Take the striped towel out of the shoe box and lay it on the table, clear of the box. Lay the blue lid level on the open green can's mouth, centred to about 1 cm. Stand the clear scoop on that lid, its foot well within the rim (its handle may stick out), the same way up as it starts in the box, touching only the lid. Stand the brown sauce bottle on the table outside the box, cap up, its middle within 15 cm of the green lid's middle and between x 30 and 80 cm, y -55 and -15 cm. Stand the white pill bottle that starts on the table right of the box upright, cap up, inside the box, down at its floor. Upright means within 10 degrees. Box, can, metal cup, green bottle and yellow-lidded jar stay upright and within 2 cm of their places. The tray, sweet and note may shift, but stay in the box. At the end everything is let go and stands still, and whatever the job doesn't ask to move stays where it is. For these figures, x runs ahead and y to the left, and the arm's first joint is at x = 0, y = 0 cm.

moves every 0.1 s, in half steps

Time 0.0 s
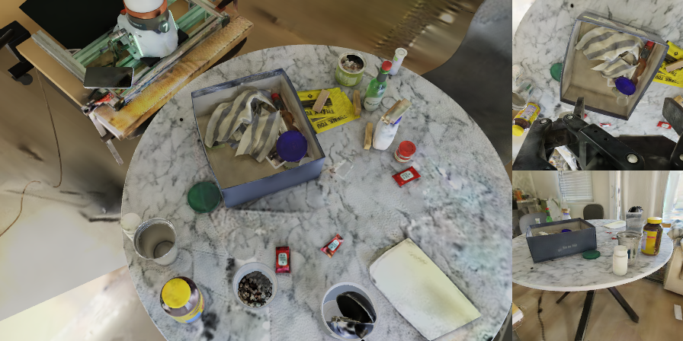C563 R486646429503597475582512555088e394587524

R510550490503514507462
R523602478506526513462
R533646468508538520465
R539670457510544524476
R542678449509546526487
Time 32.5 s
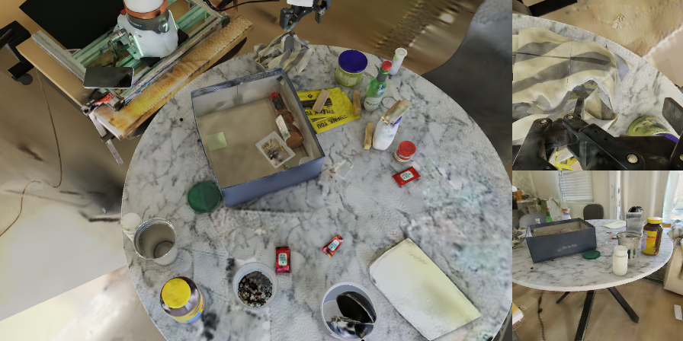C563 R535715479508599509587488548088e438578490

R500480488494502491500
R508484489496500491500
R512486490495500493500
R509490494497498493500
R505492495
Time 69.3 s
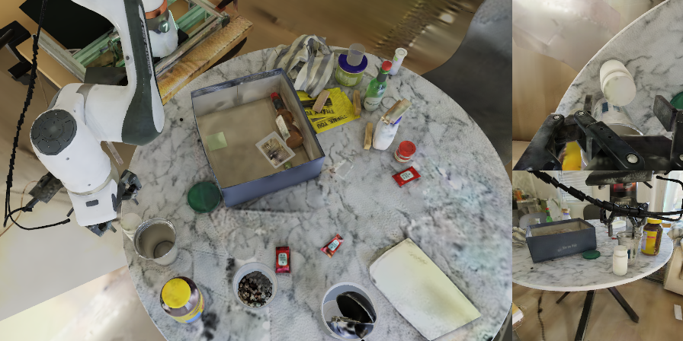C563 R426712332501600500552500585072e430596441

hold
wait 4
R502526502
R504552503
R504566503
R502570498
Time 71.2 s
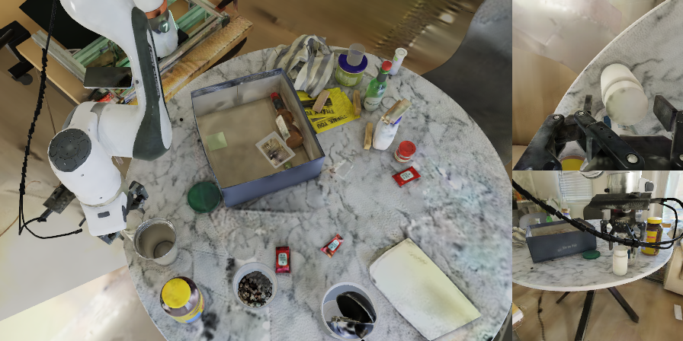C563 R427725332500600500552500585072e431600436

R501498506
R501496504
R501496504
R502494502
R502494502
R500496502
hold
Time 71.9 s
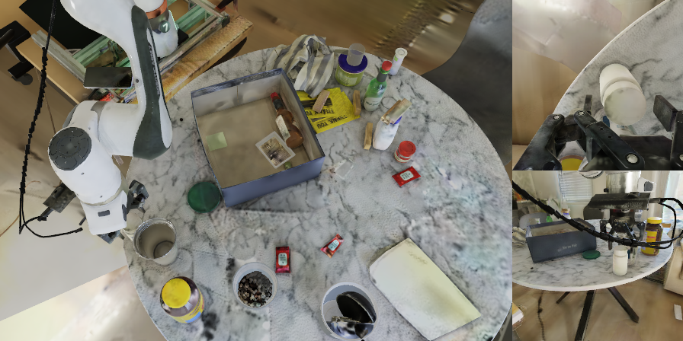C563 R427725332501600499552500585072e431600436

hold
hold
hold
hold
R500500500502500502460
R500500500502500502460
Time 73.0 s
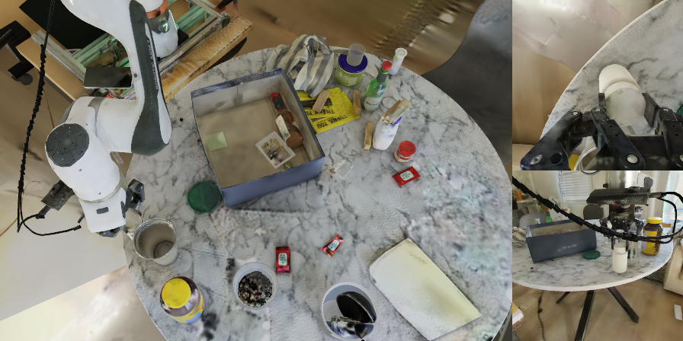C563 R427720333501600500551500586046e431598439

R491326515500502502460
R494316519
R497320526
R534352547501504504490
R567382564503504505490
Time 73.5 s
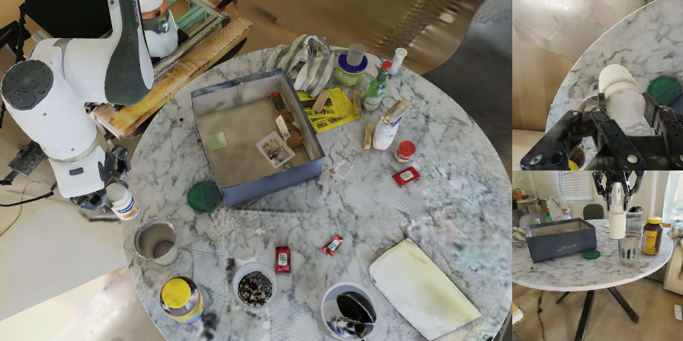C563 R429688336503600499550500586046e427587453

R606432583503504507490
R629470600503506507490
R642494611501506506490
R641502613501506504490
R638502610499506504490
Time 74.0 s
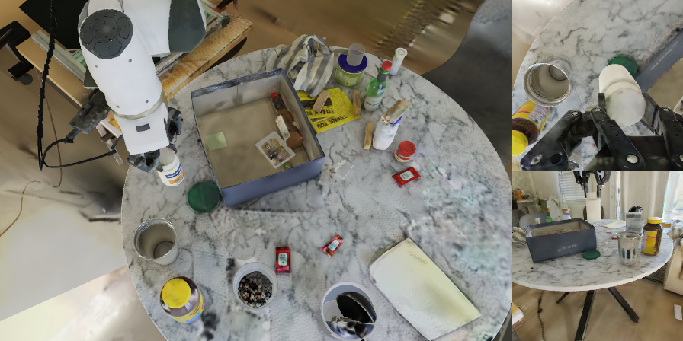C563 R456682354501600502550498586046e428581465

R633498603495506503490
R632498599495506503490
R632498597493506503490
R620526586493506503490
R608552576493506503490
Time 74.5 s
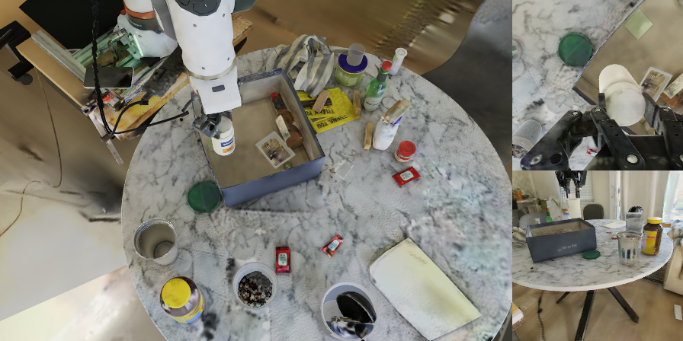C563 R481682372501600502550497586046e429579474

R566594547495506503490
R531626520495506503490
R503646496495506503490
R491658482497506504490
R492644480497506504490
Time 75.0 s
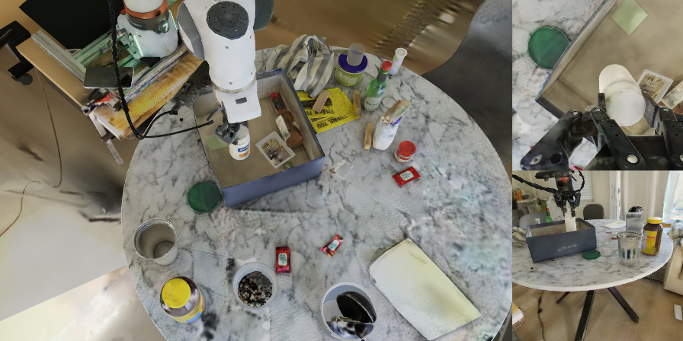C563 R489705380501600501550499586046e434581469

R494624477
R496590477
R500564480
R501546482
R501538482
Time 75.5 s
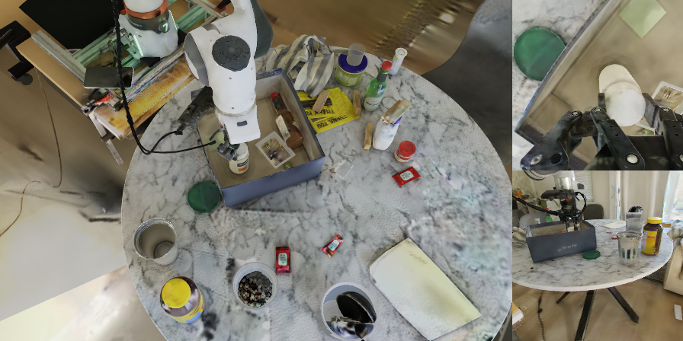C563 R489721379499600501551500586046e440585461

R501526484
R501518486
R501512486
R501508486
R501506486
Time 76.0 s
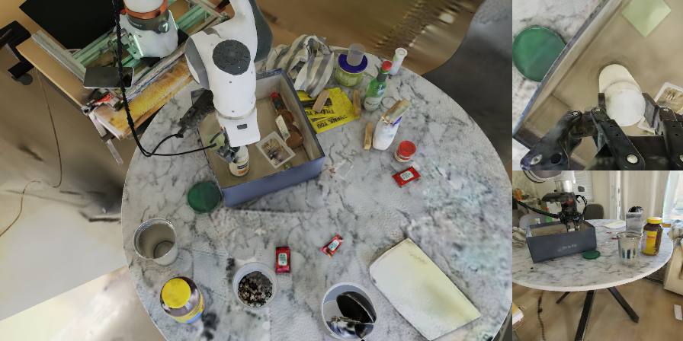C563 R488723379499600500551500586046e441586460

R500506488
R502506492
R503504494
R503502494
R503500494
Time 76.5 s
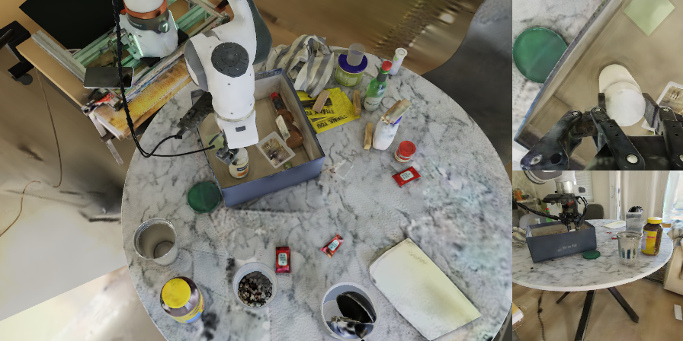C563 R488724378500600500552500585046e441586459

R503498496
hold
hold
hold
hold
hold
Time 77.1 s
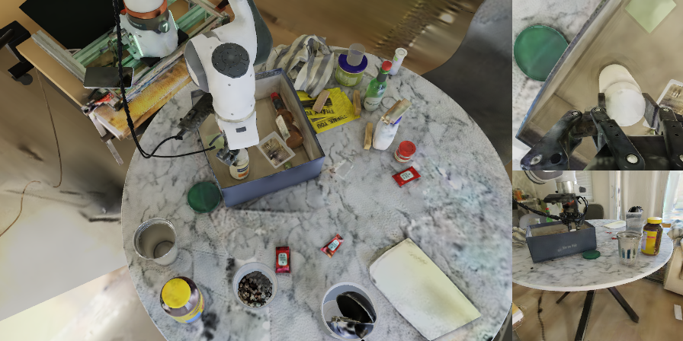C563 R489724377500600499553500585046e441587459

R500500502500498500517
R500500502500498500517
R500500502500498500517
R500500502500498500509
R500462502
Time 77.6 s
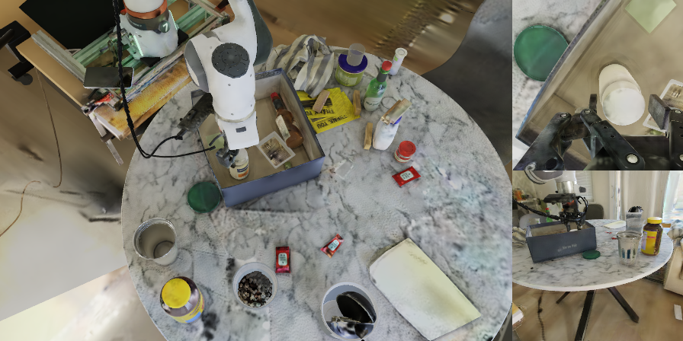C563 R489724377500600499553500585062e441586459

R500426502
R508404522511508496469
R512394541518516493469
R522418567529528487473
R529448583536536484484
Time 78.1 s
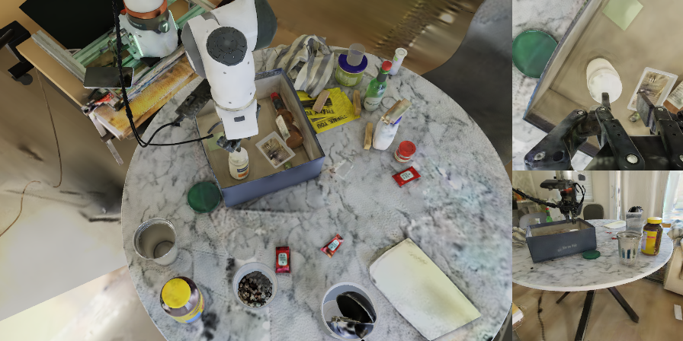C563 R492710381505599509560490580034e438583464

R538476599544544482494
R543492606548548481500
R545498606550550481500
R541500604550550481500
R536508599546546484500
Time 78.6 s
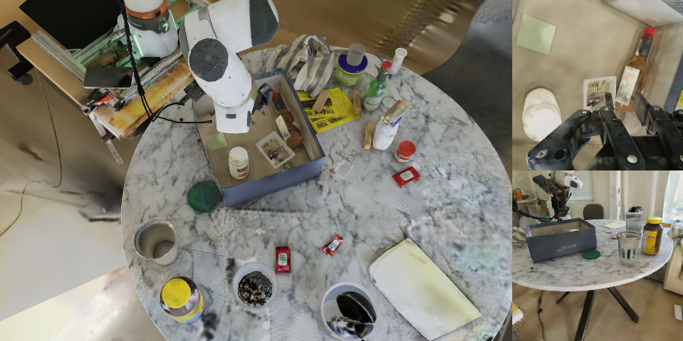C563 R501708399525591534576460552031e437583466

R531518593541542486500
R532544588532534490500
R535568584526526493500
R535588574516518499500
R533604559508510502500
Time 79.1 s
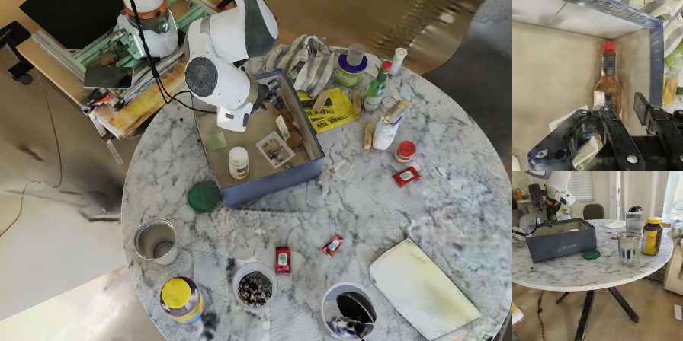C563 R509717414539581544580447528031e439584464

R529600548
R526592544
R515562527
R505536515
R497514506
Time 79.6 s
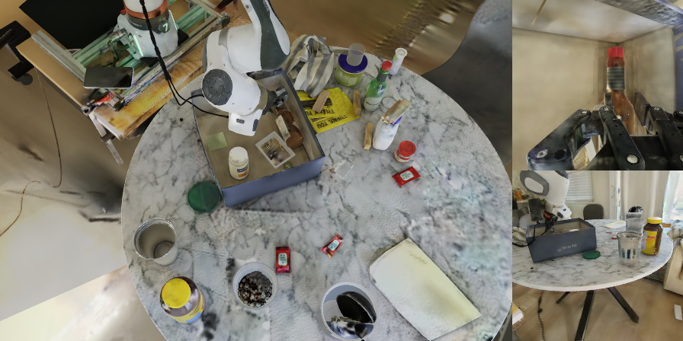C563 R514730420538581545581447526031e445588458

R496504499
R496502499
R496500501
R495500505
R493500507
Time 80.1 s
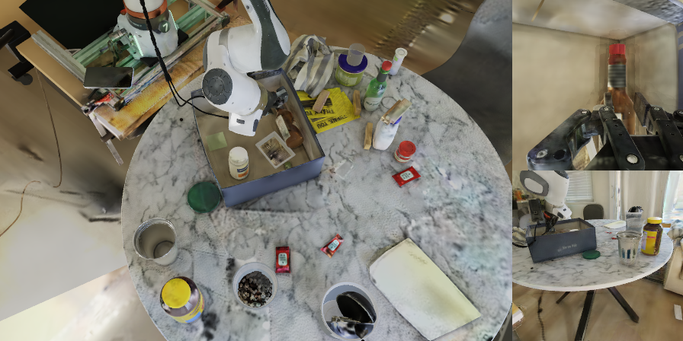C563 R514730420538581544580447527031e445588458

R493500505
R493498503
R496494501
R498494500
R500494500
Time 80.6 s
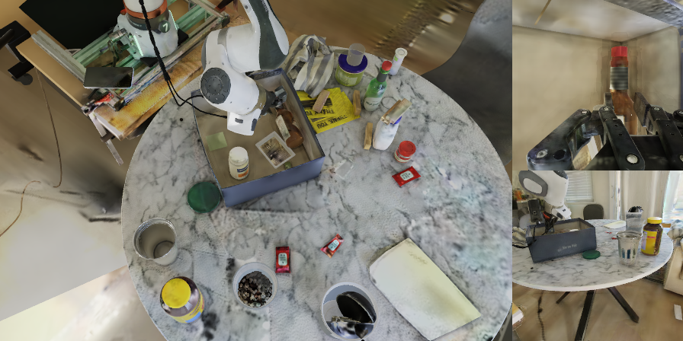C563 R513730420538581544580447527031e445588459

hold
hold
hold
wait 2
R507520516
R512540533
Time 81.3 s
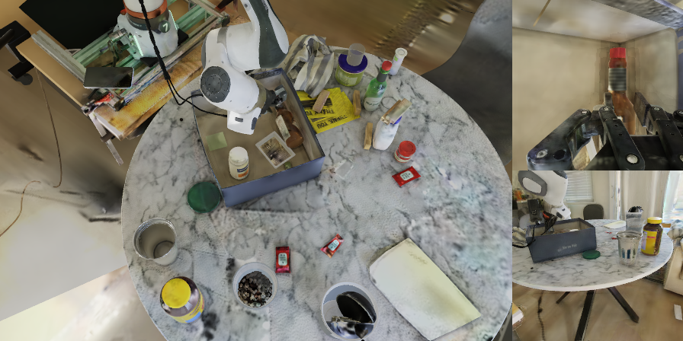C563 R513730421539581544580447527031e445588459

R518552536
R520560532
R519554520
R518546512
R514534503
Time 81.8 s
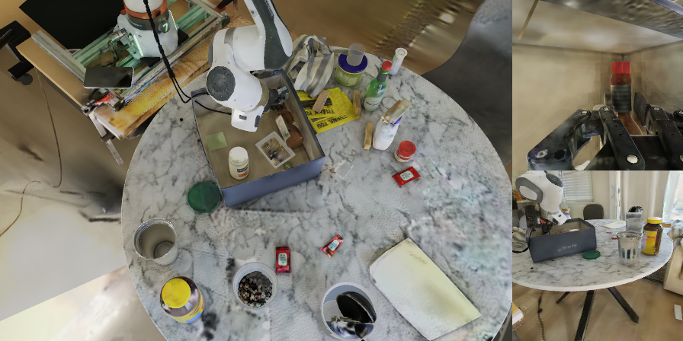C563 R515737427539581544580447526031e448590457

R513524498
R511516494
R512514492
R511514494
R511514494
R511512494
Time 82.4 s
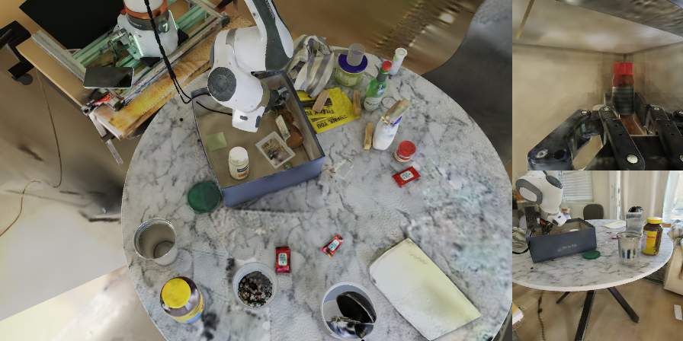C563 R516738427539581544580447527031e449590457

R509510494
R505508493
R501504494
R497502495
hold
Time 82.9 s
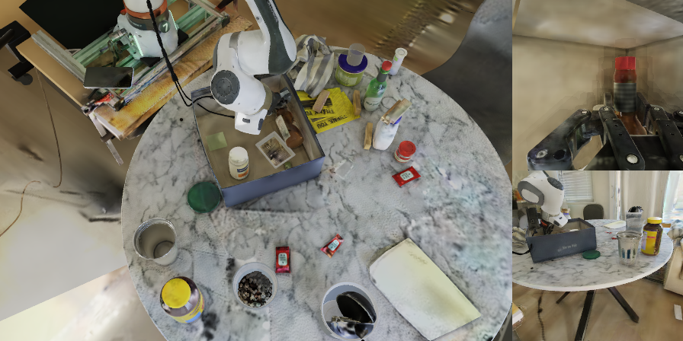C563 R517740426538581544581447527031e450592455

R498496502
R500496502
R499496504
R500496502
R500496502
R500496502
R500496502
R500496502
R500496502500500500469
R500496502500500500469
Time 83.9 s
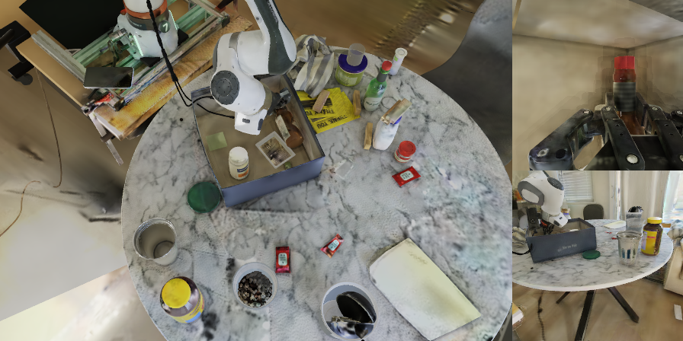C563 R517740426538581544580447527026e450592456

R498496502500500500473
R498496502500500500475
R498496502500500500475
R498496502500500500475
R492472500
R486450497
R476422495
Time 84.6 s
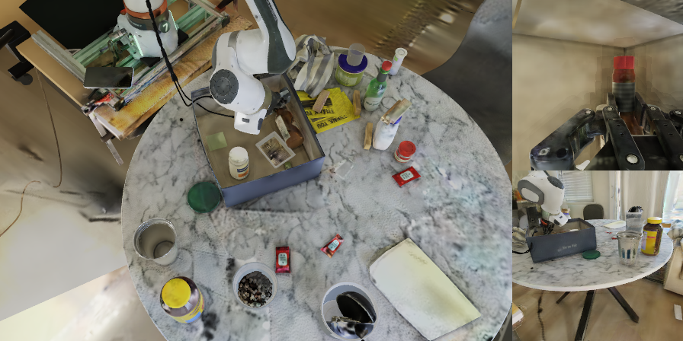C563 R517737426539581544580447527025e449590457

R468400496
R456384496
R448374496
R440370495508506502490
R434370493512508500490
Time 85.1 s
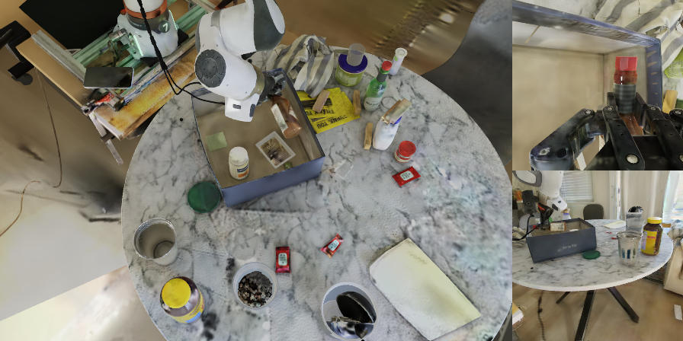C563 R512718423541579545579444526025e439583467

R430370491525516499490
R429374488535522497490
R429374486546526495490
R432376483550528493490
R452412483537522497490
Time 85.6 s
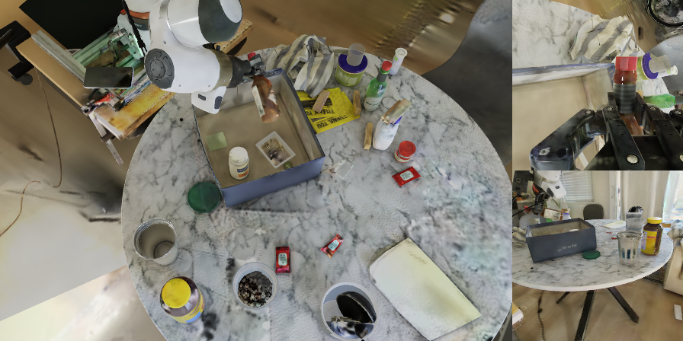C563 R500695422552564556577436502025e428579474

R477448483522514500490
R496478491512508502490
R507490497507504503490
R507494495506502503490
R507494495
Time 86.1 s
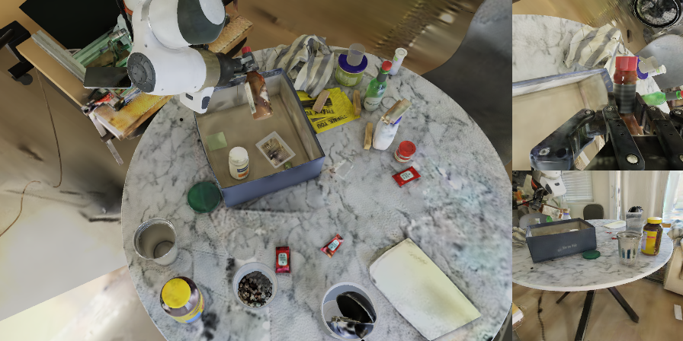C563 R497691422555561558576436495025e427579474

R507496493
R505498493
R502500492
R499502494
R497504495
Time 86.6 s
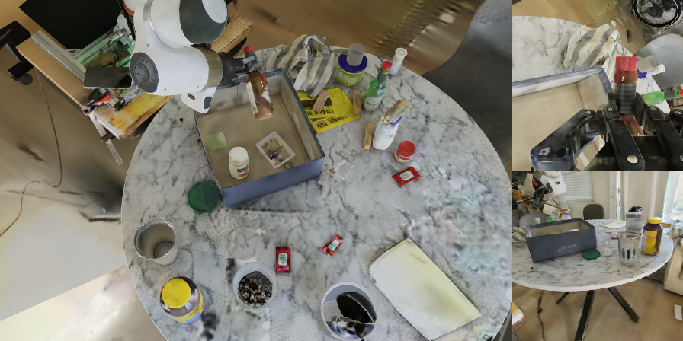C563 R498690421555560558577437493025e427579474

R496504497
hold
hold
hold
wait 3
R476482479519516496490
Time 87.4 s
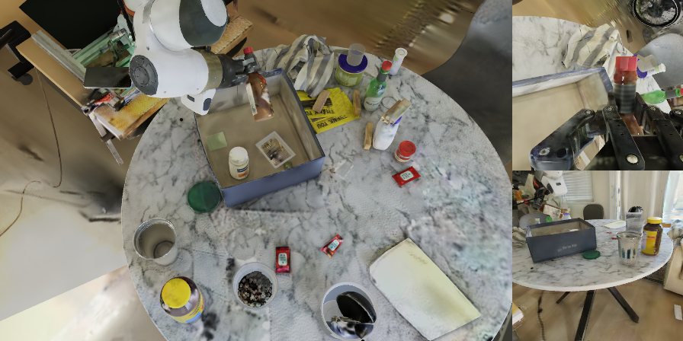C563 R498690421555560558577437492025e427579472

R454462454541532489490
R432448430558548485490
R421446412566556484490
R418454405570558485490
R420458407572556485490
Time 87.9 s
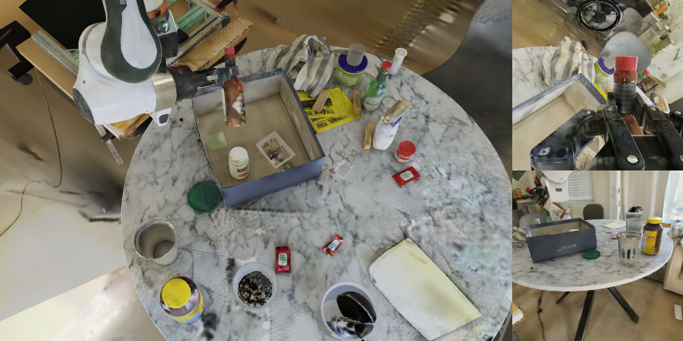C563 R485680409577533555562439450025e424582464

R418468407574554486490
R414474406574552486490
R403486402574552484490
R393496398574552484490
R392510404570548485490
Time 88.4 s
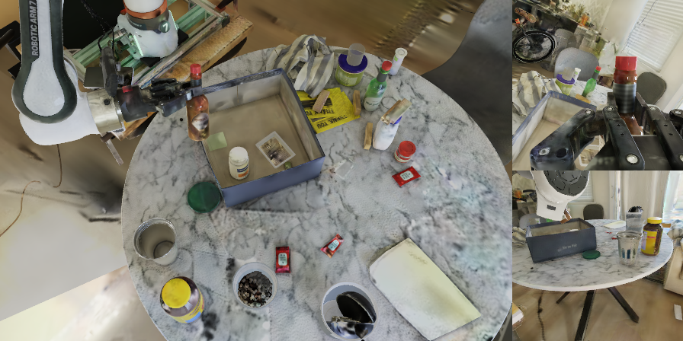C563 R466675392595503532531465412025e419588451

R397518411566544486490
R409540421557538489490
R420558430553534490490
R443590446542524492490
R460614462532516494490
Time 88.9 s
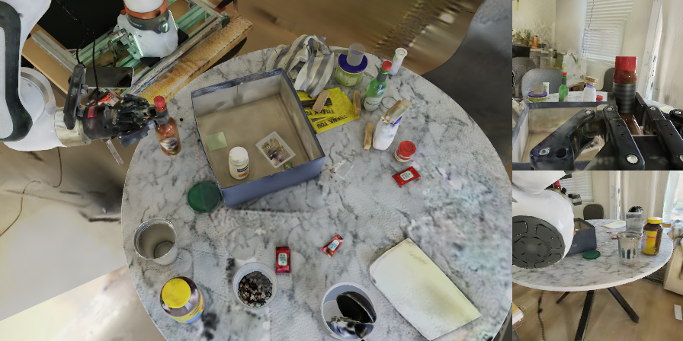C563 R450683379599490507506492401025e412597439

R482634478521506496490
R494642487515502497490
R503624493509498498490
R503604494
R501574496
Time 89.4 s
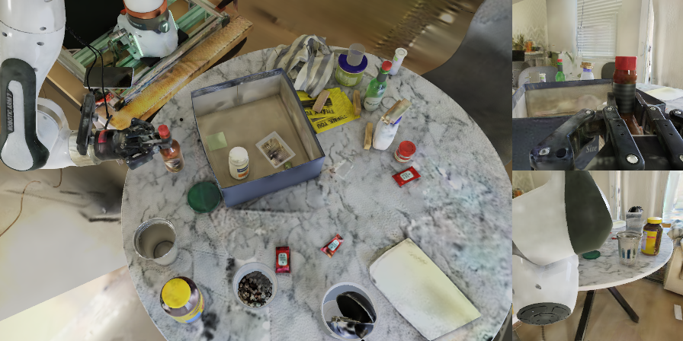C563 R448704378599488504504499400025e411610427

R499552496
R496538497
R498532498
R498524500
R500516502
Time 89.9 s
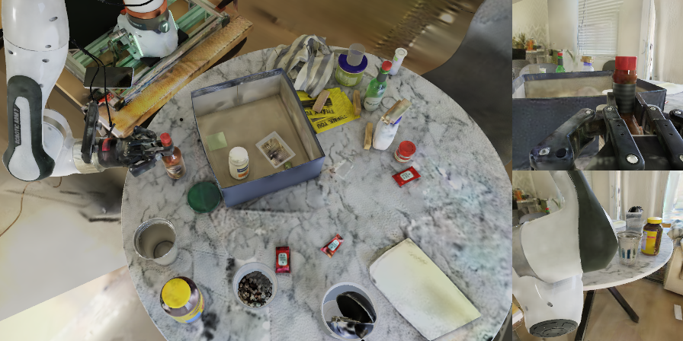C563 R448711377599488505505499400025e410616423

R500512502
R502508502
R502506502
R501506504
R501504504
R500504502
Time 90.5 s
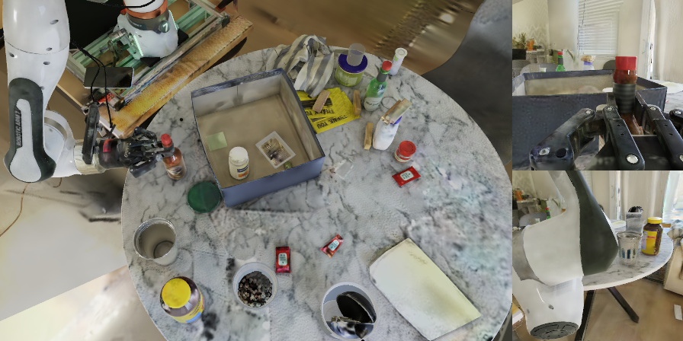C563 R448712377599488505505500400025e410617422

hold
hold
hold
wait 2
R502498500500500500528
R502498500500500500528
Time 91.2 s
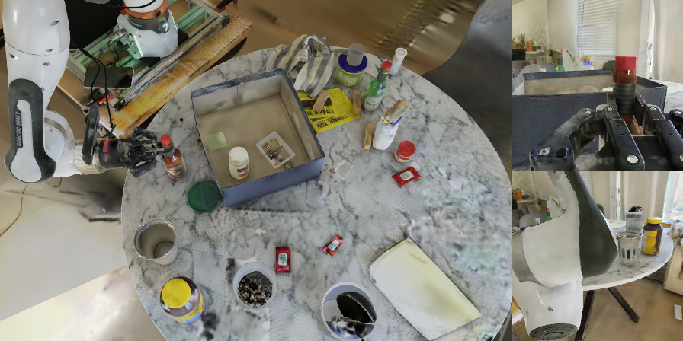C563 R448712377599487505505500400029e410618422

R502498500500500500528
R500504500500500502518
R476500499500500502508
R453496499
R431486499
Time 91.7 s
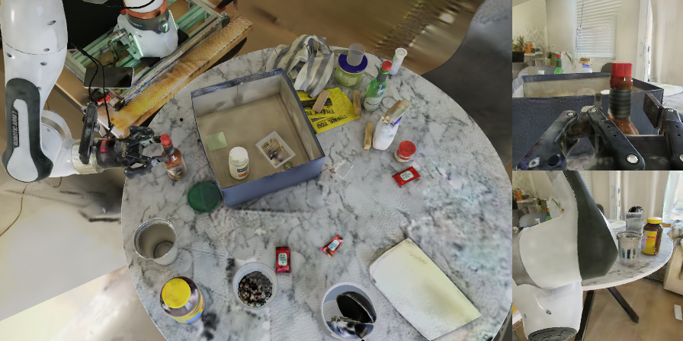C563 R446711376599486503503499400052e408618422

R416480502
R413464506
R419452507503494505500
R446462506505494505500
R472474507505492507500
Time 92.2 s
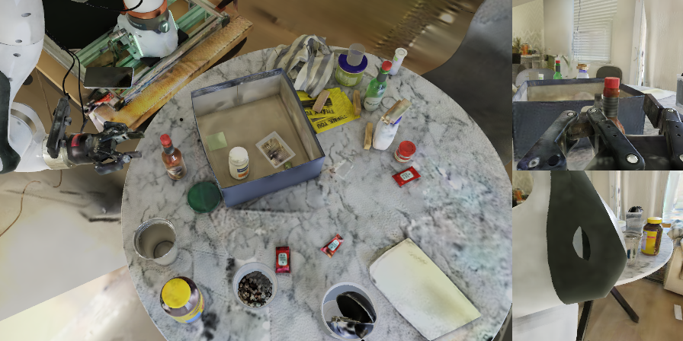C563 R432705375599485501501497400052e402617424

R492488509505492505500
R502498511505492505500
R504504513505492505500
R504504513507492505500
R502504509505494505500
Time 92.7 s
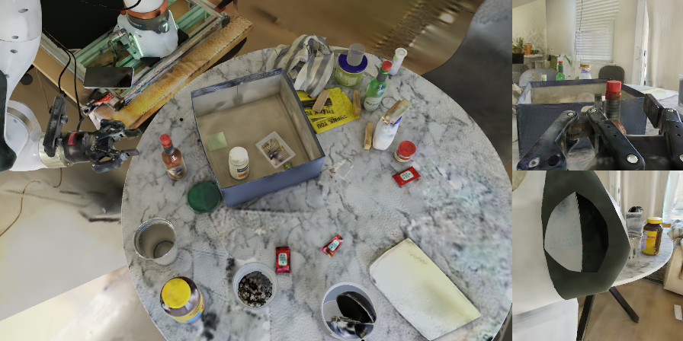C563 R431703376599486503503499400052e402615425

R501502504503496505500
hold
hold
hold
hold
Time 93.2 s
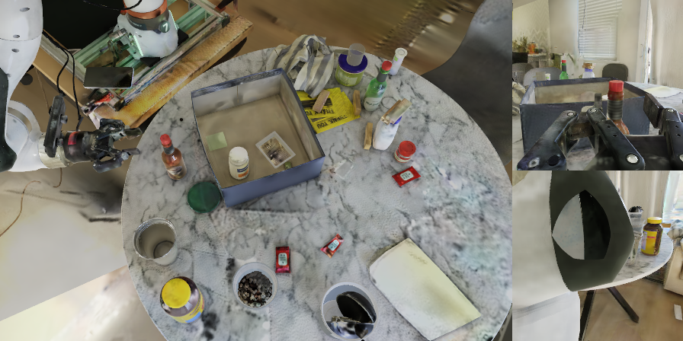C563 R431703377599487505505500400052e403615425

hold
hold
hold
hold
hold
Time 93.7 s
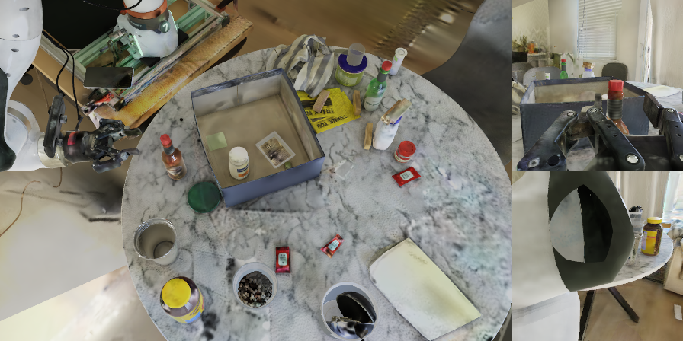C563 R431703377599488504504500400052e403615425

hold
hold
hold
hold
hold
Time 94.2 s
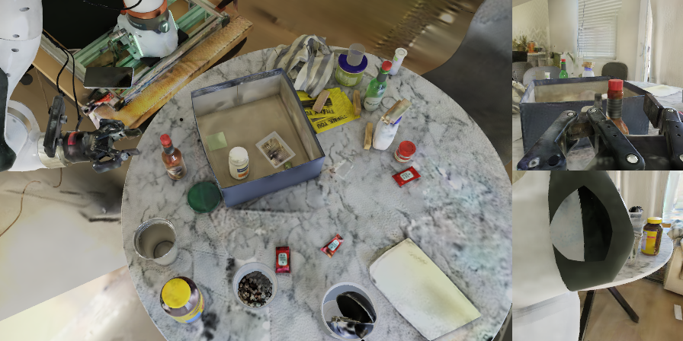C563 R431703377599488504504500400052e403615425

hold
hold
hold
